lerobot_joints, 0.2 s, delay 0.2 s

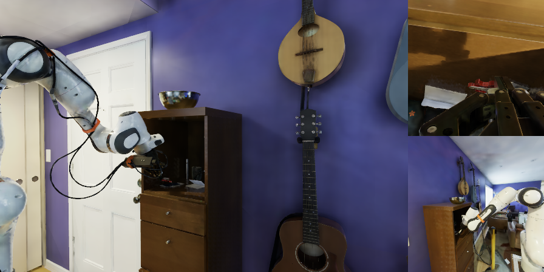R joints 4 -5 -1 -139 3 167 -11, 610 25 289, 56 4 -83, -18 98 -7, 2. Camera -151 -720 494, 84 55 -1, 55 -84 0
{"j1.pos": 3.8, "j2.pos": -5.3, "j3.pos": -1.5, "j4.pos": -138.7, "j5.pos": 2.7, "j6.pos": 167.0, "j7.pos": -10.8, "grip.pos": 3}

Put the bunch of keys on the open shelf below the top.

{"j1.pos": 4.0, "j2.pos": 2.1, "j3.pos": -1.3, "j4.pos": -137.5, "j5.pos": 6.9, "j6.pos": 174.6, "j7.pos": -14.1, "grip.pos": 0}
